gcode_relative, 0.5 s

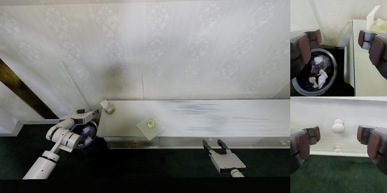R 457 -503 -97, 82 0 -57, 0 -100 1, 101. L 653 438 82, 72 2 -69, 2 -100 -1, 102. Base. Camera 62 -3 983, 63 1 -78, -1 -100 -2

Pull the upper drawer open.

T1 G91 G1 X6.3 Y-0.4 Z-3.4 A0.0 B-0.1 C-0.2 S101.0
